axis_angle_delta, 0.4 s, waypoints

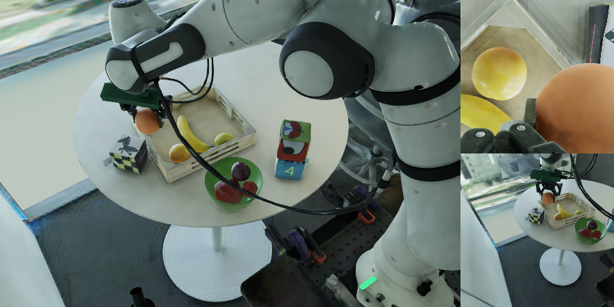R 646 262 157, 1 4 -100, 72 69 3, 68. Camera -72 493 879, 53 -37 -76, -57 -82 0

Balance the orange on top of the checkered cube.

position: 2.4 5.3 -1.4; rotation: -0.90 0.15 -0.41 2.8; gripper: 2.9
